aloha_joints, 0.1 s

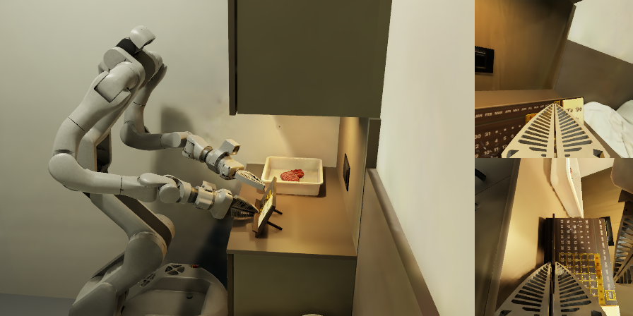R joints -93 -30 1 -126 -60 5 14, 449 -163 29, 84 37 -40, 42 1 91, 5. L joints 75 -3 35 -124 3 28 1, 471 -168 133, 81 -53 -23, -48 -84 24, 0. Camera 554 -1766 822, -10 93 -34, 99 10 0
[1.315, -0.044, 0.619, -2.165, 0.044, 0.482, 0.024, 0.00, -1.617, -0.524, 0.011, -2.192, -1.046, 0.079, 0.240, 0.04]

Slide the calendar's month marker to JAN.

[1.263, -0.100, 0.652, -2.127, 0.052, 0.544, 0.040, 0.00, -1.617, -0.524, 0.011, -2.192, -1.046, 0.079, 0.240, 0.00]
